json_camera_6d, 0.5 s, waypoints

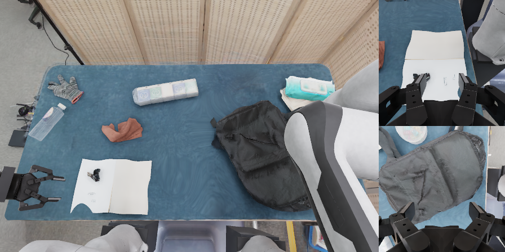R 298 46 559, 2 37 93, -8 93 -36, 85. L -440 211 682, 71 27 65, -2 93 -37, 51. Camera 853, -1 -36 -93
{"right": {"position": [0.298, 0.046, 0.559], "rotation": [0.997, 0.065, -0.044, -0.076, 0.928, -0.364], "gripper": 0.085}, "left": {"position": [-0.440, 0.211, 0.682], "rotation": [0.703, -0.249, -0.666, -0.019, 0.930, -0.368], "gripper": 0.051}}

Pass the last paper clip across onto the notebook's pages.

{"done": true}
